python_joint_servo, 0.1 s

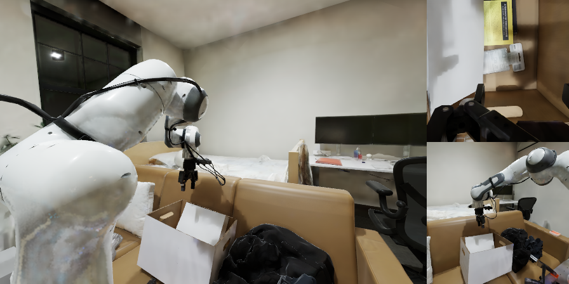R joints -4 46 30 -82 -19 112 -60, 631 217 390, -20 -4 -98, -98 1 20, 85. Camera -121 -304 721, 90 44 -8, 44 -90 -1
arm.servo_j([-0.065, 0.810, 0.517, -1.432, -0.337, 1.951, -1.042])
arm.gripper.move(0.085)

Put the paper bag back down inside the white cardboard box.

finish()
